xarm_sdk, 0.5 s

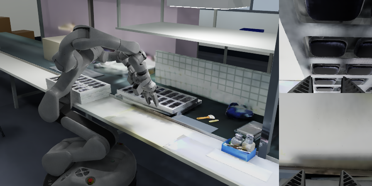R 486 -21 137, 16 39 -91, -92 39 0, 52. L 422 136 132, 68 -29 -67, 40 92 1, 43. Camera 974 -1606 810, -32 88 -34, 94 34 0
right.set_servo_cartesian([485.8, -20.5, 136.6, 179.7, 25.1, -113.0])
right.set_gripper_position(372)
left.set_servo_cartesian([421.6, 136.4, 131.6, 179.3, 48.1, 156.0])
left.set_gripper_position(305)

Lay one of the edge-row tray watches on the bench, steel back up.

right.set_servo_cartesian([485.7, -20.4, 136.7, 179.7, 25.1, -113.0])
right.set_gripper_position(379)
left.set_servo_cartesian([425.5, 134.4, 125.5, 172.5, 48.8, 150.9])
left.set_gripper_position(306)
